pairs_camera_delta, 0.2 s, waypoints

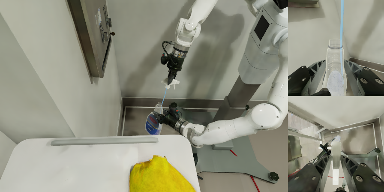R 142 -74 1027, -23 82 53, 14 -51 85, 19. L 81 95 1143, -66 -38 65, 75 -22 63, 40. Camera 651, 0 -64 -77

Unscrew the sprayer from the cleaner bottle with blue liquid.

R: position x=+9 y=-55 z=-36 rotation rx=-0.2 ry=-0.4 rz=+0.7 grip=-19 | L: position x=+0 y=+0 z=+0 grip=-40
